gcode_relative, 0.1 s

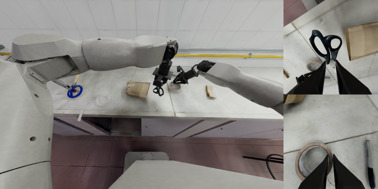R 645 -214 34, 16 63 -76, 97 -26 0, 14. L 524 -58 128, 1 1 -100, 43 90 1, 27. Base. Head 0 52. Camera 159 60 497, 60 0 -80, 0 -100 0

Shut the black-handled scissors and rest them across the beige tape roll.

T1 G91 G1 X-0.4 Y0.5 Z-3.5 A0.0 B0.1 C0.1 S10.7
T2 G91 G1 X0.0 Y0.0 Z0.0 A0.0 B0.0 C0.0 S21.4
